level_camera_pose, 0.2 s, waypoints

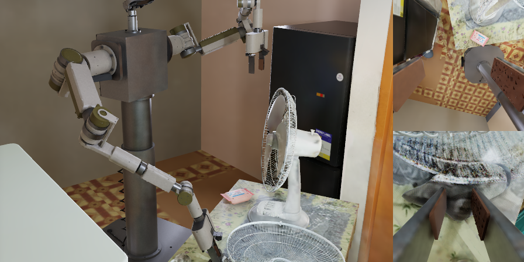R 73 1012 1412, 38 92 -6, -14 0 -99, 30. L 276 444 2050, 3 100 0, -58 2 -82, 84. Camera 1042, 0 34 94, 100 0 0
R518753603538592494486500401030 L569611763503600500442502418084

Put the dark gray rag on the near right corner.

R515753605538592496491500400030 L569611763502600500442502418084
